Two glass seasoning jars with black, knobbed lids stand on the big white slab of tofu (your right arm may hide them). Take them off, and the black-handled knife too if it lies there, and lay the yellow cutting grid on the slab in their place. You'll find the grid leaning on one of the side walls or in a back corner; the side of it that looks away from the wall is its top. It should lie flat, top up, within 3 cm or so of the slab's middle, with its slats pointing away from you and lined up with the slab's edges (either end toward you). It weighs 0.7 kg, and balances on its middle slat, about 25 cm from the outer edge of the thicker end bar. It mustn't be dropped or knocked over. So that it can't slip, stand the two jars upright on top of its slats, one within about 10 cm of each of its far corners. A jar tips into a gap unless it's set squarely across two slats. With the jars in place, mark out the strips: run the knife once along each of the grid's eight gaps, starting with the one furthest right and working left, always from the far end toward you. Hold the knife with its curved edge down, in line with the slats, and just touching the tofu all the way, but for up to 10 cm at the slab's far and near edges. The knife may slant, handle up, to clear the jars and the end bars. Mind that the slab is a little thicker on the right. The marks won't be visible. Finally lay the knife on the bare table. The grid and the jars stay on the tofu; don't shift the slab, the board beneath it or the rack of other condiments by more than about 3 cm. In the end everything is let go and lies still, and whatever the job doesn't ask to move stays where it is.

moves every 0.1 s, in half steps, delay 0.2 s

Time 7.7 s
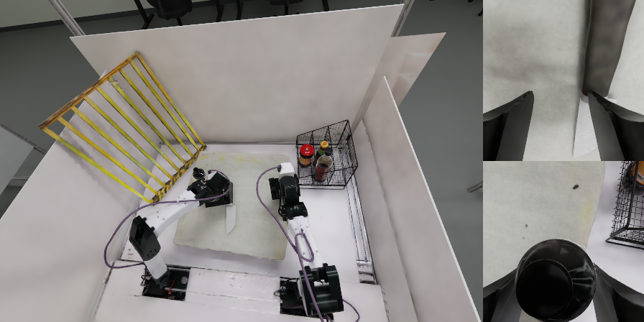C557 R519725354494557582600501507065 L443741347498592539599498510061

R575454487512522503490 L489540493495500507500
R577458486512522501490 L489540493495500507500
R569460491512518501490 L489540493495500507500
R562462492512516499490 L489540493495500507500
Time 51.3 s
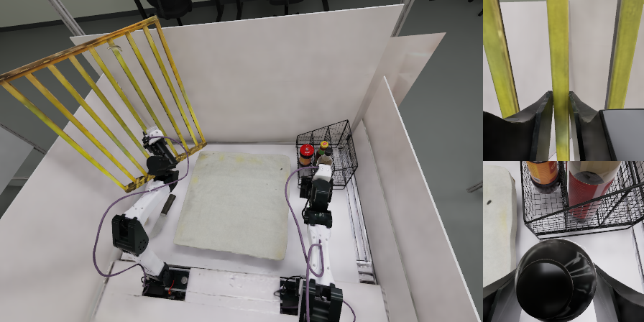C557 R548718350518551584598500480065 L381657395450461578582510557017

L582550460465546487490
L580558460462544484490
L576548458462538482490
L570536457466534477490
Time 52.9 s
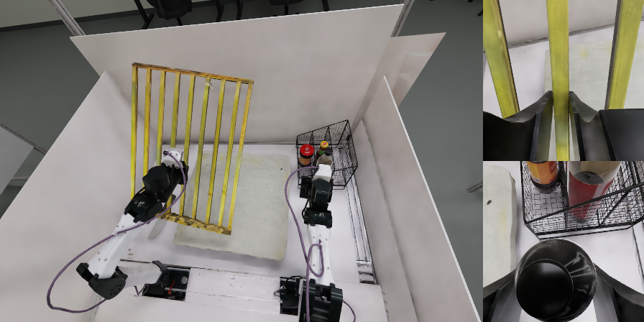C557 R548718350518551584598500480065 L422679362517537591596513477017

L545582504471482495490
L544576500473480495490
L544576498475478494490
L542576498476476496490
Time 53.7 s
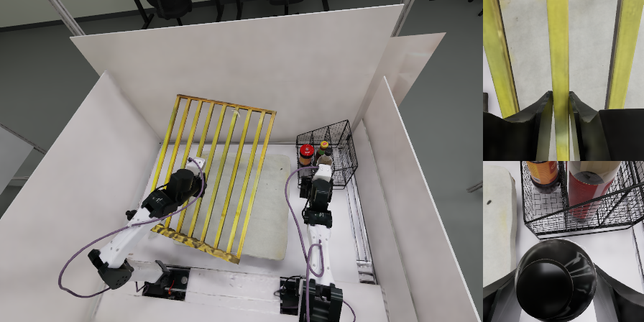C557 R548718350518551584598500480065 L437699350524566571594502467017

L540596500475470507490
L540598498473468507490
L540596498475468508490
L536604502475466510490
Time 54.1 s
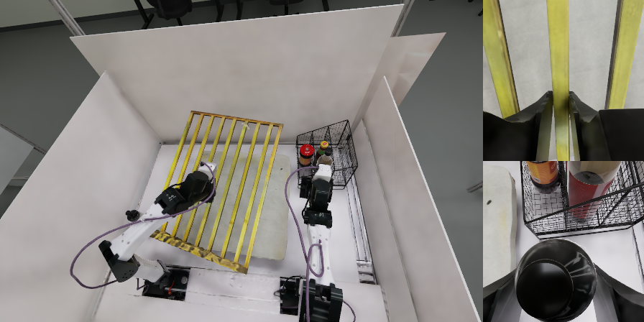C557 R548718350518551584598500480065 L444710345523577559595496468017

L531606507477466514490
L523606512479466516490
L513594515486468517490
L506584520494472517490
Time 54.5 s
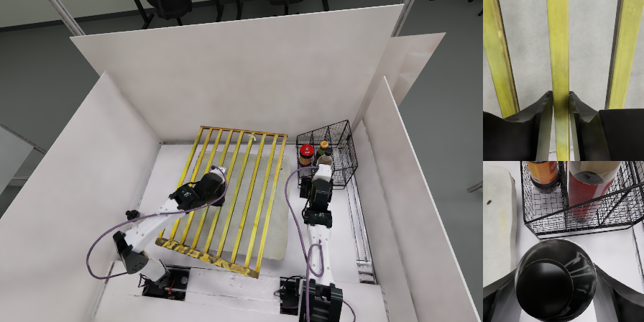C557 R548718350518551584598500480065 L452720341521585548596492473017

L502572524500474516490
L501566526504478516490
L501566530506478516490
L501566530508478515490
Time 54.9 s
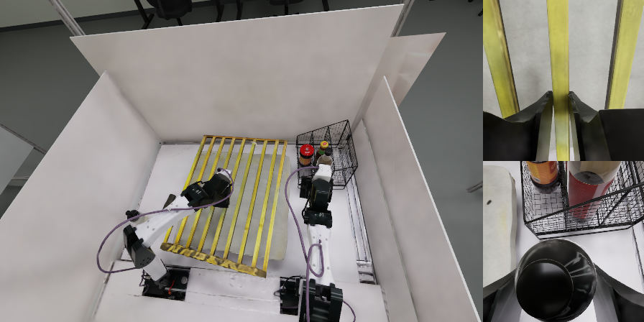C557 R548718350518551584598500480065 L454726341518588543597491476017

L499562528508478515490
L495564527508480517490
L490568523506480520490
L488574521504480522490
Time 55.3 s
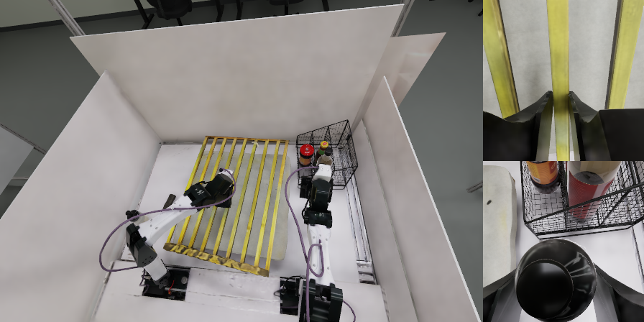C557 R548718350518551584598500480065 L456727341520588543597490476017

L486578519502480522490
L484574520502478522490
L482570520504478522490
L480564520504478522490
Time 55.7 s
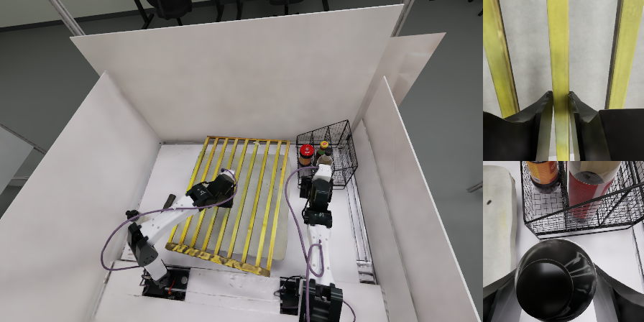C557 R548718350518551584598500480065 L458729341519588543597491476017

L480562520506480522490
L480562520506480522490
L478562520506480522490
L478558518506480522490
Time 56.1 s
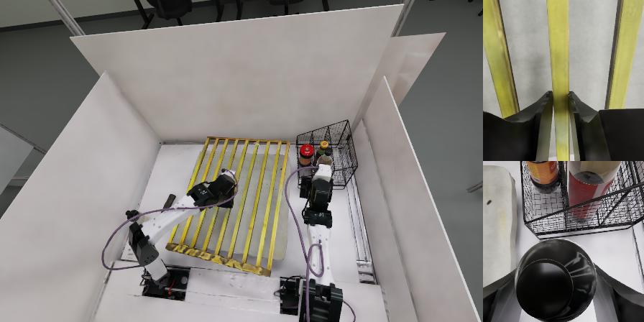C557 R548718350518551584598500480065 L458729342519588543597491477017

L471544517506482520490
L469524515508486517490
L473502517509490511490
L481490516511494507490
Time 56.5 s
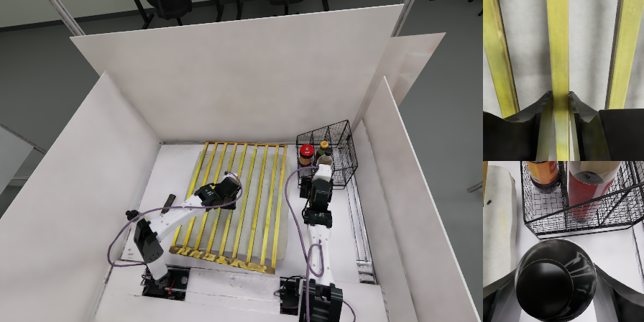C557 R548718350518551584598500480065 L457738342511590542598496482017

L485490512509496505490
L489490507504498504490
L492492503
L494492499
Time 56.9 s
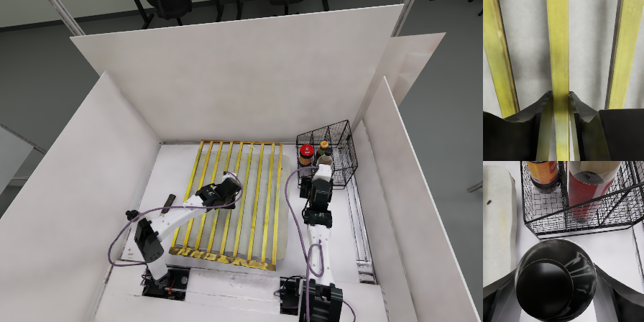C557 R548718350518551584598500480065 L456738344507589546599500485017

L496494498
L498494496
L498494496
L498494496
L498494496
L498494496
L500494498
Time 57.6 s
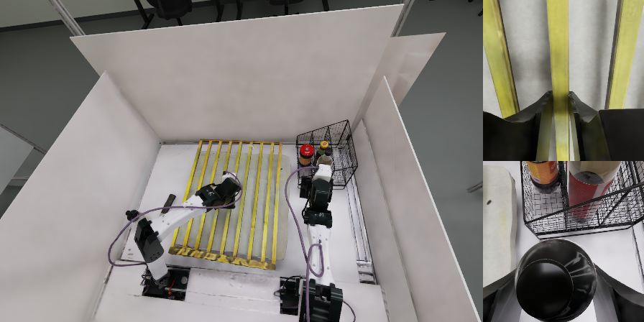C557 R548718350518551584598500480065 L455738344507589546599500485017

L500492498
L502492500
L502492500
R489494515496504504490 L510516501502504498490
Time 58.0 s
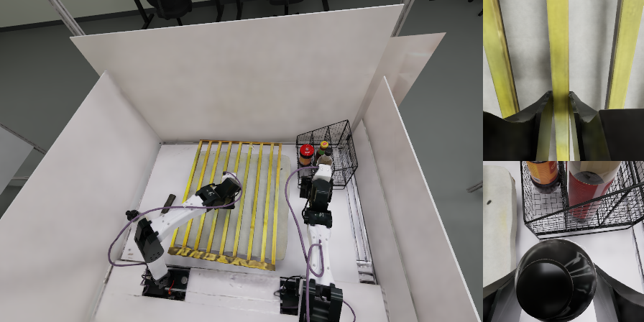C557 R548718350518551584598500480065 L455738343506589545599501485017

R479488530493506507490 L518538502502506498490
R458476546491504511490 L518550502502506498490
R441466556489502511490 L514556503
R442466546489502511490 L514552503
R449476549489502509490 L517538504
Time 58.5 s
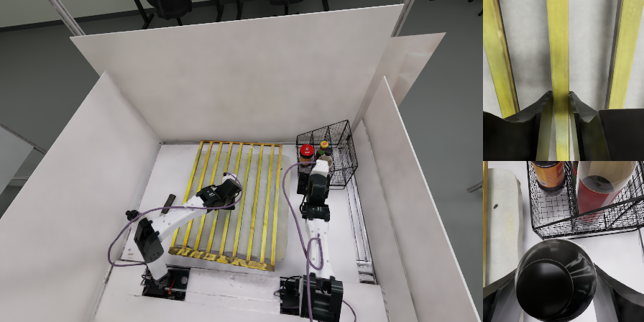C557 R543716356515554583598503480065 L455741343506589546599501484017

R457488554489502507490 L517528504
R462496562490502505490 L517522504
R461504570490500503490 L514524503
R461504572494500501490 L512524501
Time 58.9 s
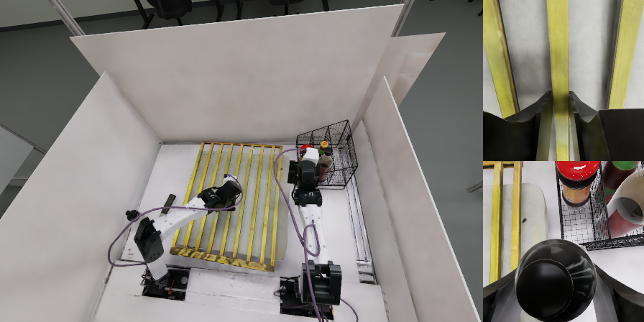C557 R535712366511557582598506483065 L455743344507588546599500484017

R465502574496500500490 L510524499
R465504576 L510524499498502500529
R468504580498500498490 L508522497496502502529
R469504577 L506520497496502502527
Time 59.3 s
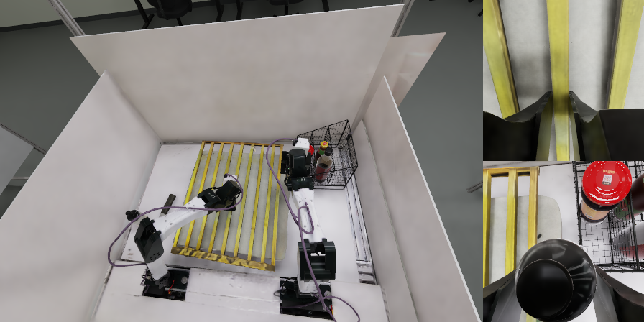C557 R528713378508559581599506485065 L456744344508588547599499484018

R469506577502500496490 L488514483491500509500
R471506575501500494490 L475506474489498513500
R472506579505500491490 L468484463487496515500
R472506585507498491490 L465460453487496515500
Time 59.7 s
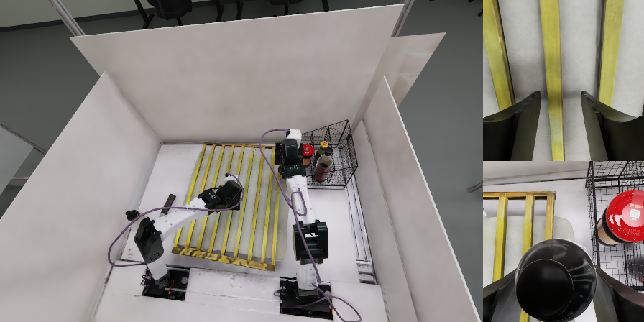C557 R523716391508558581599505487065 L458743345511587549599498483044

R474506583509498489490 L465438453491494513500
R476512583509496491490 L470420457497492508500
R476514583511498491490 L470410459500492504500
R476514579513498493490 L472414463500492504500
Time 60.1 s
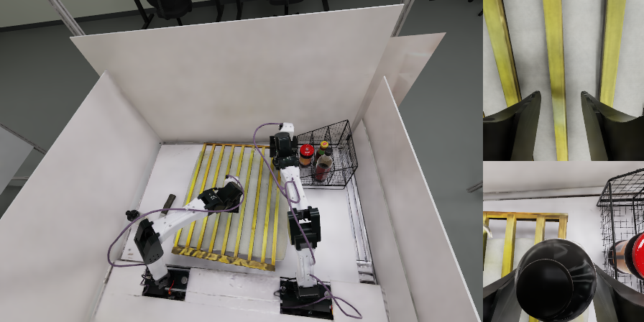C557 R519719404507556583599503489065 L456738340507589546598501482044

R483502556511498493490 L474438476506488499500
R489490531510500495490 L473460489510486495500
R497476514508500495490 L452478499512482495507
R501464510510502495490 L432488505514478495507
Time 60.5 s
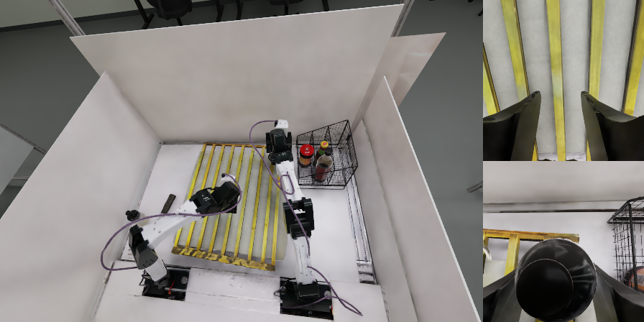C557 R516726413507555583600501491065 L457727337511586550599498483044

R501466510510502497490 L410494501512476499509
R501472508508502497490 L398498500510476503505
R499474508508500497490 L394500500509476505500
R499480506506500497490 L391504497509478507507
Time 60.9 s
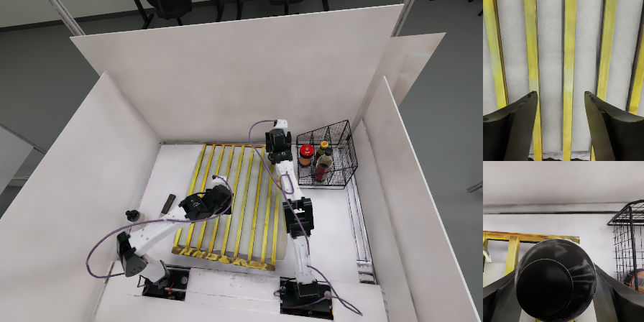C557 R516724413508554584600501491065 L448724336510582556599495489054

R496488504 L391508495507482509507
R498496500 L391510493507484511505
L389508493507484511507
L389510493507484511506
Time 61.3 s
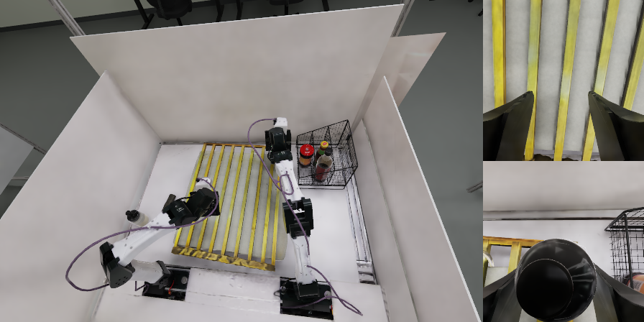C557 R516721414508551586600500491065 L433723335505579560600495497061

L391512491507484511505
L391514491507482511507
L392514488505482510507
L395516490505482510505
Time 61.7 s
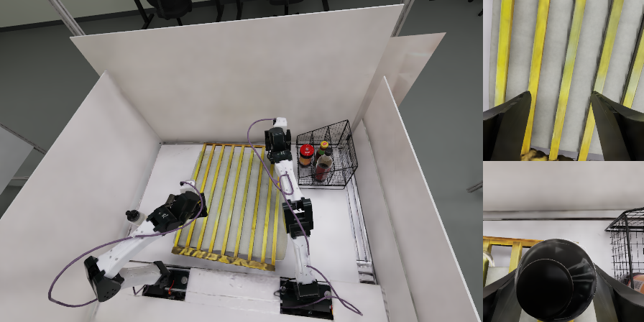C557 R516721414508551586600500491065 L419722334500576565600496504068

L394516488505482508507
L396520484505484508507
L408520485501486506505
L412520484501488506507
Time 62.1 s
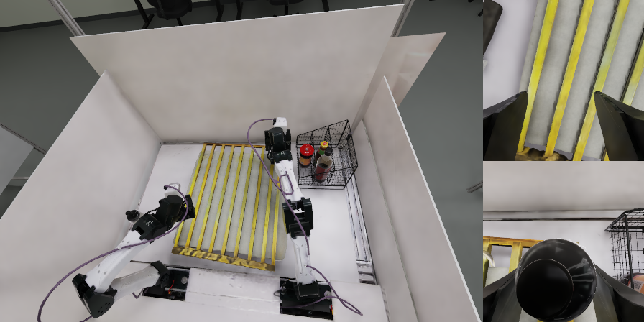C557 R516721414508551586600500491065 L403721333494571570599495514078

L414520486500490504507
L422526483500492504505
L420522484500490504507
L422520487503490506506
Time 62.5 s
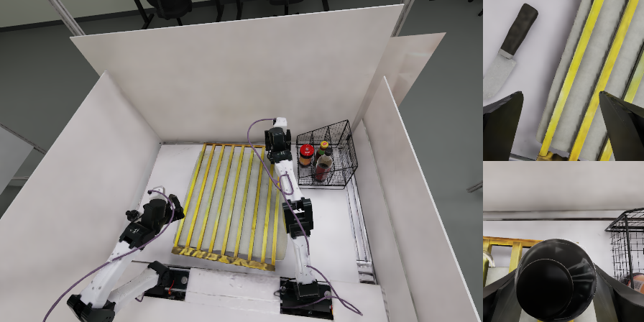C557 R516721414508551586600500491065 L388721331486567573597495523085

L419520490503488508505
L415520490503488508500
L417516490505488510500
L419514492505488508500
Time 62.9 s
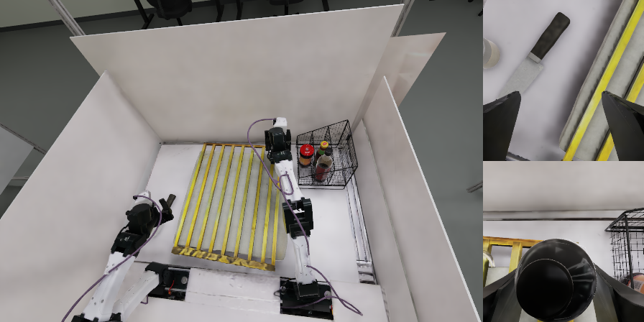C557 R516721414508551586600500491065 L375721329477562575595496532091

L421516492505488508500
L419516490505488508500
L421516492505488508500
L429520491503490506500
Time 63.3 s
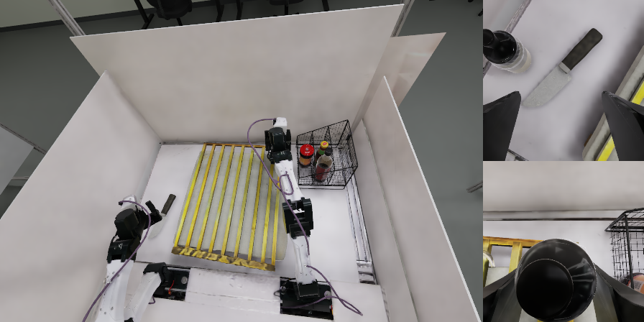C557 R516721414508551586600500491065 L360719327465555575590498544091

L443520491500492504500
L453520493500494502500
L463520496500496500500
L470520497500496498500
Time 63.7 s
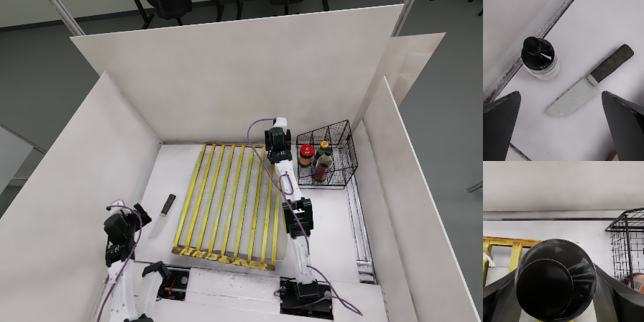C557 R516721414508551586600500491065 L348720325454552573585501553091

L476522498
L486522499
L488526499495500494500
L490528501495500494500
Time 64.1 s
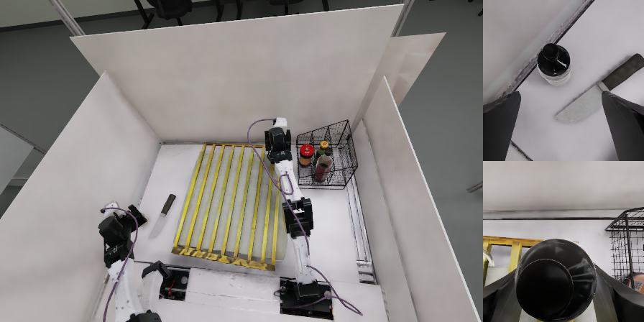C557 R516722414508551585600500491065 L343719323451549572583501556091

L488530499495498494500
L484530498495498494500
L484530498495498494500
L490528499495500492500
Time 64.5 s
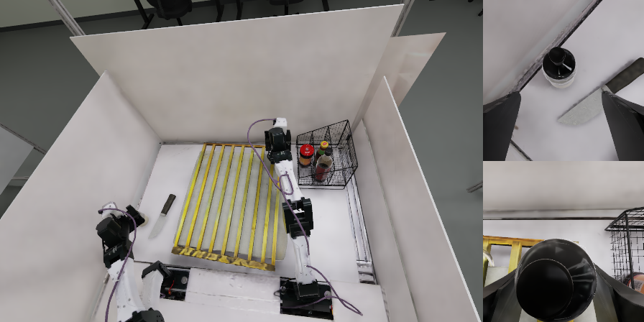C557 R516722414508551585600500491065 L341719323449548572582501557091

L496528500495502492500
L502528502495502492500
L502528502495502492500
L502528502493502493500
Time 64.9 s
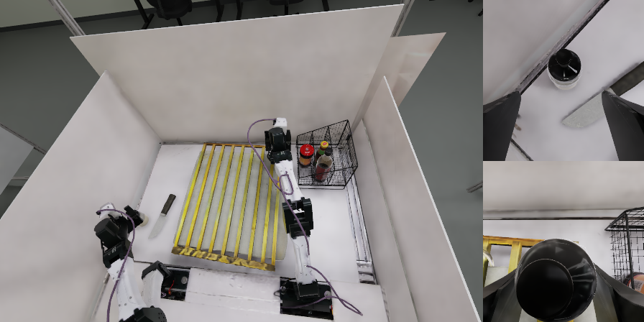C557 R516722414508551585600500491065 L339719323448547571581501558091

L502528502493502493500
L502526500493502493500
L502518500
L502508498
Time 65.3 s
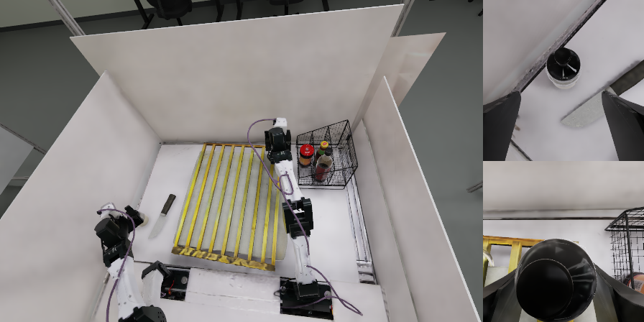C557 R516722414508551585600500491065 L339721323450550571582500558091

hold
hold
hold
R496508500 L487520515504500504500
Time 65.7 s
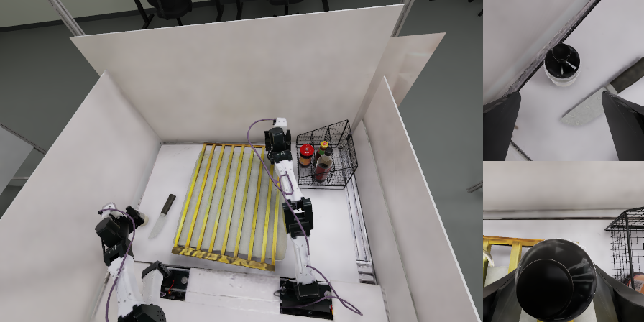C557 R516722414508551585600500491065 L340722323451551571582500557091

R492518503 L475540535507500505500
R492524503 L466550545509502507500
R492522503 L463554550507502505500
R492520503 L463546550511502509500
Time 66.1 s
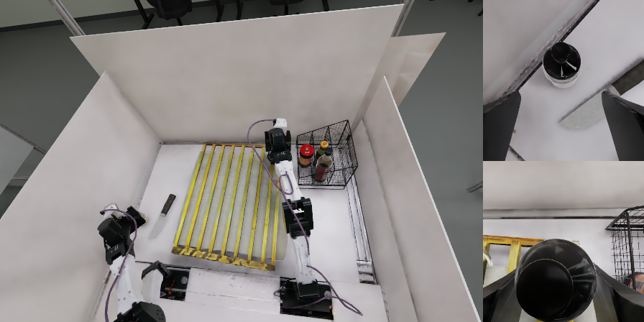C557 R516724414508552585600500491065 L338730325452553570582500557091

R492518505 L464538548513500509500
R492520503 L468544545511500507500
R494522503 L466544545509498507500
R494522503 L470532539509498507500
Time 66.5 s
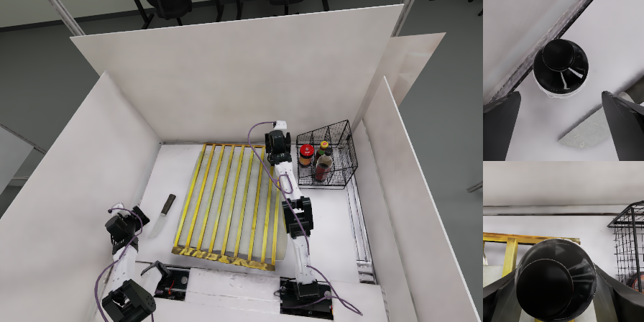C557 R516727414508552585600499491065 L335743330453555569582500557091

R494512503 L475518533509498507500
R494510499 L477500530513498509500
R494510497 L480488524513498509500
R494510497 L487488515509498507500
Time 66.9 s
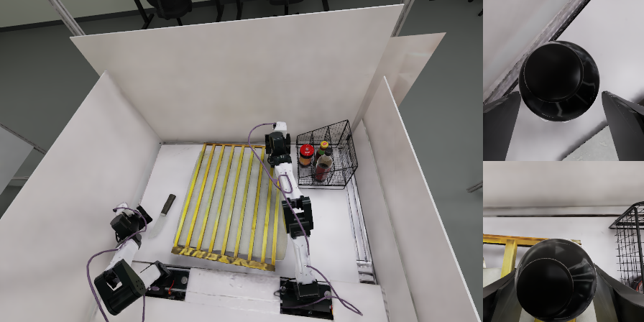C557 R516728414508550586600500491065 L332751334453556568582500557091

R494510497 L491486509507498505500
R494510497 L493486509504498504500
R494510497 L495490507
R496510496 L494490505
